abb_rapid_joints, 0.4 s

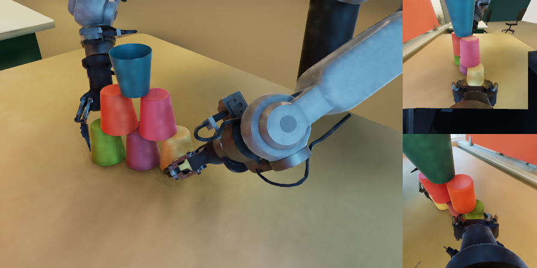R joints 12 53 -85 59 71 -10 -26, 639 -137 23, 33 52 -79, 84 -54 0, 80. L joints 8 -70 38 -38 -20 -8 61, 566 11 20, 0 -77 -64, -100 0 0, 86. Camera 946 448 496, -58 -58 -58, -70 71 0
T_ROB_R: MoveAbsJ [12.0,52.5,-84.9,59.2,71.1,-9.9,-26.3], vmax, fine, tool0;
T_ROB_R: g_MoveTo 79.9;
T_ROB_L: MoveAbsJ [8.3,-70.4,38.5,-38.1,-20.1,-7.6,60.7], vmax, fine, tool0;
T_ROB_L: g_MoveTo 85.6;

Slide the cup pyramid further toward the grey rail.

T_ROB_R: MoveAbsJ [12.9,47.7,-85.0,62.6,70.3,-5.9,-27.6], vmax, fine, tool0;
T_ROB_R: g_MoveTo 79.5;
T_ROB_L: MoveAbsJ [18.2,-58.4,33.0,-62.2,-24.6,6.9,44.1], vmax, fine, tool0;
T_ROB_L: g_MoveTo 85.8;
